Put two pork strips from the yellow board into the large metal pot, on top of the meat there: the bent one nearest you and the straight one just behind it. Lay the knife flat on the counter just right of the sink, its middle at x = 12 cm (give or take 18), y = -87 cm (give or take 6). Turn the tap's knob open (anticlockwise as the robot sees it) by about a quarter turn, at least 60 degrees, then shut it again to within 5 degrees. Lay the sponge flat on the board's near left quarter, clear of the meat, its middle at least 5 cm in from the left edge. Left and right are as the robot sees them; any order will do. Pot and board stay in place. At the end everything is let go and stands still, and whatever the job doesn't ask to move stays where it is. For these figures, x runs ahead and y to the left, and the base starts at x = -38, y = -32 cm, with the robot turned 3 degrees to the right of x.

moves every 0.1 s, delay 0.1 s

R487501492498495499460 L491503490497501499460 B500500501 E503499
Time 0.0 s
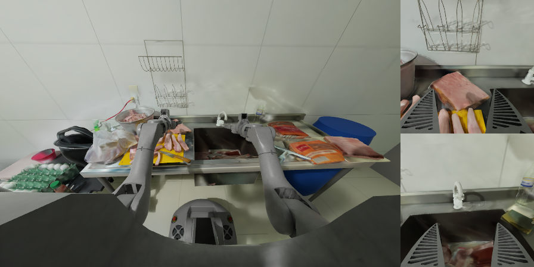C535 R566616435499546589600502500119e553589281 L451605442500543590600499500119e438588283 E500536

R475502484496491497460 L482505480494502499460
R471504479495489496460 L477507475492502499460
R471505478495489496467 L478507474492502499467
R471505478495489497476 L478507474492503499474
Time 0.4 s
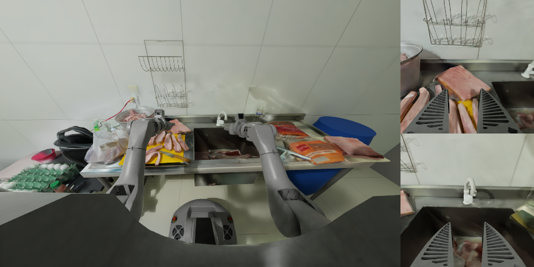C535 R556616429490551586599498512059e556591279 L444607435503550587600497498057e433588281 E500536

R470504478495489497493 L478507474492503499494
R471504478495488496500 L478507474492502499500
R470503478495488496500 L480508473492501499500
R472501480495489496500 L482509472493501499500
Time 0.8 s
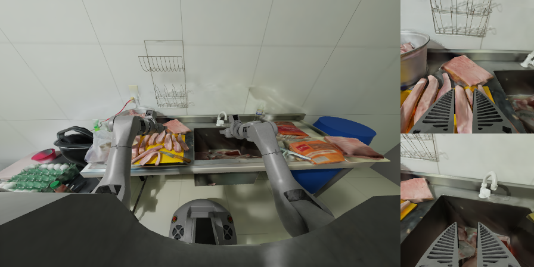C535 R544618420479557579596495528041e561591278 L435610425506559580600495496039e424586279 E500536

R471500481495489497500 L484510471493500499500
R471500481495489497500 L486512469493499500500e447479478
R471500481496489496500 L478515464492497502500e449478475
R471500480496489496500 L478518458492496503500e461484472
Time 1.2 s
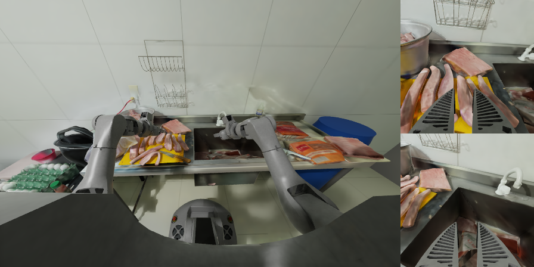C535 R532619412471564571590493544041e566590281 L433613416509564576600492495039e414583275 E500536

R471500480496489497500 L480519457493496503500e473491471
R472499481495489497500 L487519461495495503500
R475499482495489495500e542474529 L495519466496495503500
R477499482495489494500e536472531 L506519467497495502500e506511476
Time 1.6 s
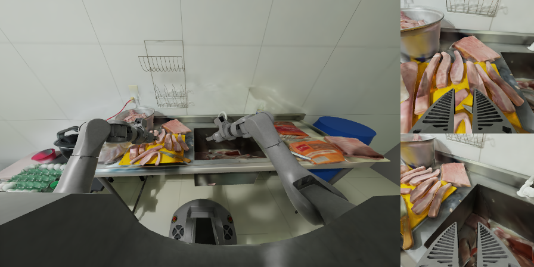C535 R518620403461569561581494558041e574587285 L426619401502570571600496502039e406581265 E500536

R479498484496489494500e525473529 L506519468498495502500
R479496488497490495500 L509519470499494502500
R476496487497489496500 L511519470499494501500
R473498485496489496500 L511519470499494501500e508509474
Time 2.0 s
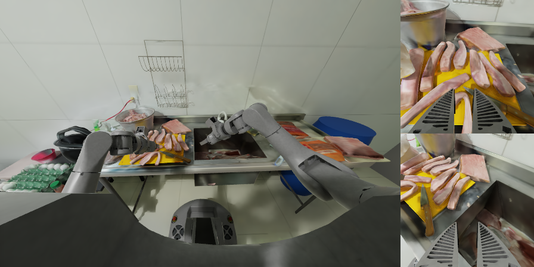C535 R507622394457576549570494571041e582578295 L428626390494572570600499510039e409586255 E500536

R472499485496489497500 L510519470499493502500e506506473
R471500488496490497500 L506512481499496502500
R469502489496489497500e496474525 L502505492
R467505492497489497500e494472526 L499500499
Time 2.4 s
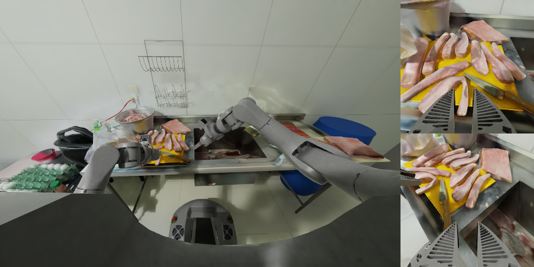C535 R495625386455582536557496582041e581571303 L431632381488572568599501516039e412589248 E500536

R470502500498491497500
R481498502499495499500 Le493495500
R482500503499495499500 Le491495500
R481508501498494498500e492481515
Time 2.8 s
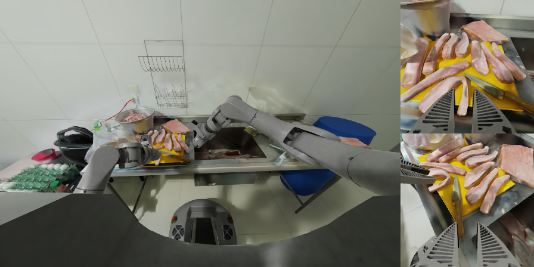C535 R485628384454585527548498588041e578563310 L431631381487572568599502516039e411588247 E500536

R479505503499494499500e490479515
R487496506
R489498504500498500500
R490504501499497499500
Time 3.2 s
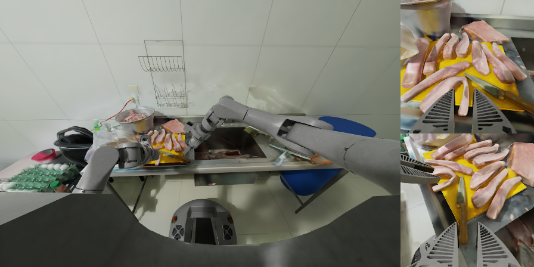C535 R480631384454586522542500591041e575558314 L431631381487572568599502516039e410587247 E500536

R489504503 Le492495500
R491502504500498499500e495489507 Le491494500
R493502502e497488507 L498500501
R493496504501499500500 L500500500
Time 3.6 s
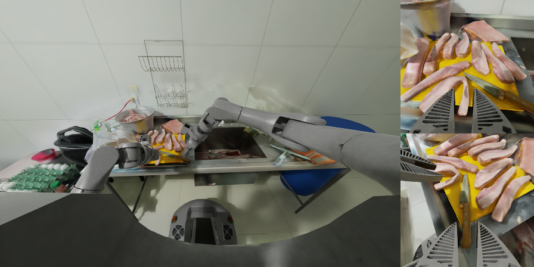C535 R477634383455587519539500592041e572556316 L431632381487572568599502516039e409586248 E500536

R493499502500498500500
R493502500
R494501504
R496500502
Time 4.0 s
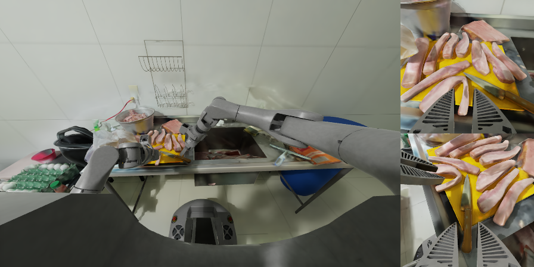C535 R474634383454587517537501593041e570554317 L431632381487572568599502516039e408586248 E500536

R498499502
R500499502
R500499502
R500499502
R500499502
hold
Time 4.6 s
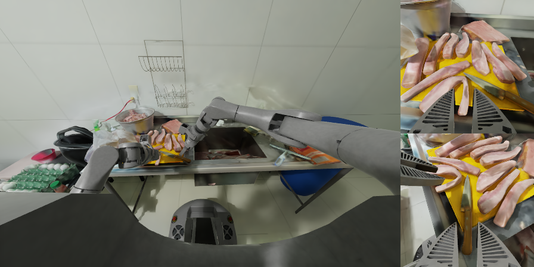C535 R474634384454587518537501593041e569554317 L431631381487572568599502516039e408586248 E500536

hold
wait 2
R493512504
R486525507500499500500
R485527505
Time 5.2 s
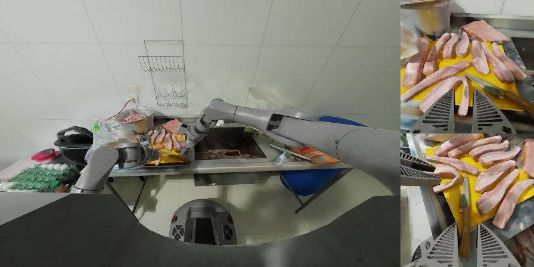C535 R472637386454587518537500593041e568554317 L431631381487572568599502516039e408586248 E500536

R487524502
R490519500
R492517499
R495512499
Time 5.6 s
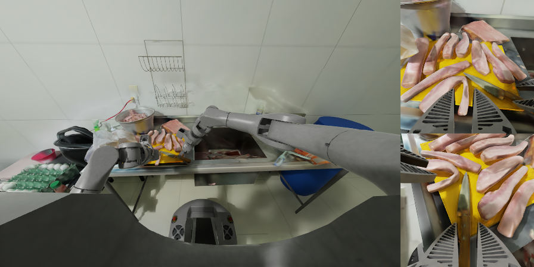C535 R468645387454587518536500593041e561556316 L431631381487572568599502516039e408586248 E500536

R497509498
R498505498499500500460
R499504498499500500460
R500502499500500500477
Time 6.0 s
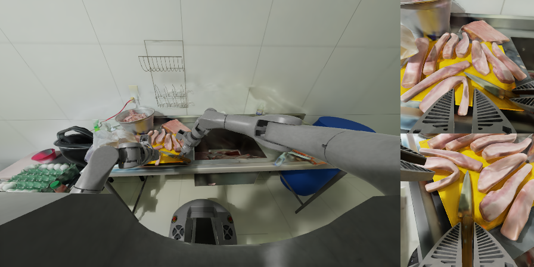C535 R467647387454587517536500593022e559557315 L431631381487572568599502516039e408586248 E500536

R500502499500500500480
R501502499500500500480
R501502499500500500480
R503485498
R505468497
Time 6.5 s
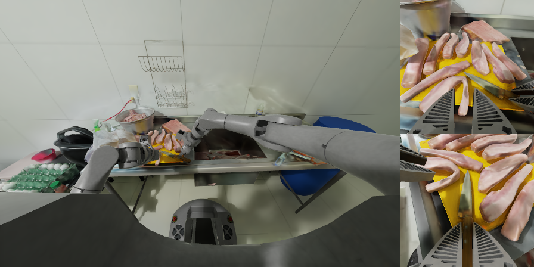C535 R467647387454587518536500593021e560557315 L431631381487572568599502516039e408586248 E500536

R511458500499502500490
R517460501500503500490
R526471503500506500490
R532482503500508500490
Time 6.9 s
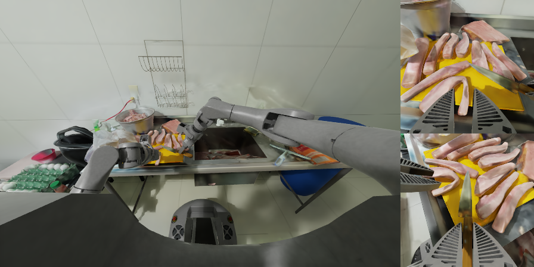C535 R472633387455587519539500592021e566553317 L431631381487572568599502516039e408586248 E500536

R537494502499510500490
R538500500498510500490
R539502500498510500490
R538502500499510500490
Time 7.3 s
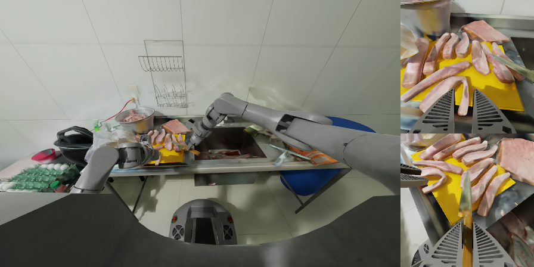C535 R486629389458587525551500586021e575555315 L431631381487572568599502516039e408586248 E500536

R538502500499509500490e529502492
R537503499498509500490e530497493
R539496507500510500490
R537494507501510501490
